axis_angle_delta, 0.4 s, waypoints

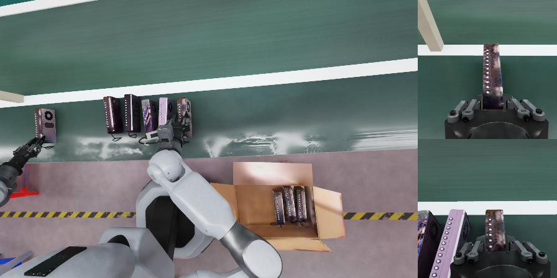R 522 -252 84, 64 1 -77, 2 -100 0, 34. L 454 409 70, 67 3 -74, 4 -100 0, 34. Camera 403 -503 954, 1 17 -99, -4 -98 -17

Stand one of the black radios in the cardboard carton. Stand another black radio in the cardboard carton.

right position: -8.2 -5.7 4.0; rotation: -0.40 -0.53 -0.75 0.6; gripper: 0.0
left position: 0.0 0.0 0.0; rotation: -0.04 0.97 -0.25 0.3; gripper: 0.0
